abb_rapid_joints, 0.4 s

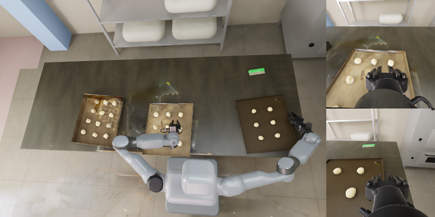R joints 37 15 -112 34 102 1 -51, 568 -766 48, 81 11 -57, 14 -99 0, 30. L joints 137 42 -96 -129 -133 -5 -75, 483 133 103, 72 3 -70, 6 -100 1, 29. Camera 5 -21 1725, 33 15 -93, 5 -99 -14
T_ROB_R: MoveAbsJ [36.7,14.5,-112.2,34.1,101.6,0.8,-50.8], vmax, fine, tool0;
T_ROB_R: g_MoveTo 30.5;
T_ROB_L: MoveAbsJ [137.1,42.2,-96.3,-129.5,-132.7,-5.2,-75.3], vmax, fine, tool0;
T_ROB_L: g_MoveTo 28.7;

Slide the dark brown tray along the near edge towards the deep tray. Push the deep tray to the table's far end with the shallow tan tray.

T_ROB_R: g_MoveTo 29.7;
T_ROB_L: MoveAbsJ [139.4,63.0,-94.8,-124.3,-134.3,-15.5,-78.4], vmax, fine, tool0;
T_ROB_L: g_MoveTo 29.6;
